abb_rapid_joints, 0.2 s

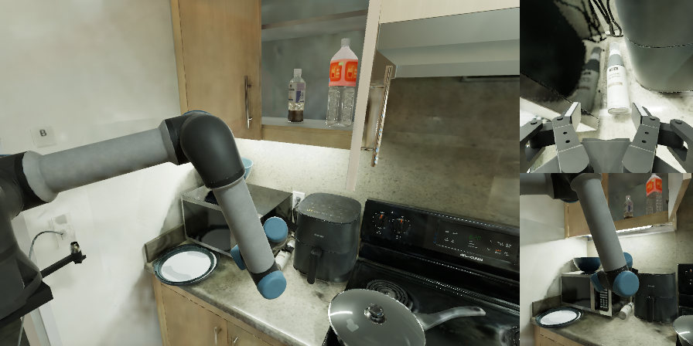R joints -217 -11 82 -188 -50 -22, 752 -201 187, 67 30 -68, 5 -93 -36, 58. Camera -77 -604 788, 82 48 -30, 51 -86 0
MoveAbsJ [-217.2,-11.0,81.9,-188.4,-50.1,-21.9], vmax, fine, tool0;
g_MoveTo 58.3;

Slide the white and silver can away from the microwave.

MoveAbsJ [-216.8,-3.3,72.4,-182.9,-49.5,-22.6], vmax, fine, tool0;
g_MoveTo 58.2;
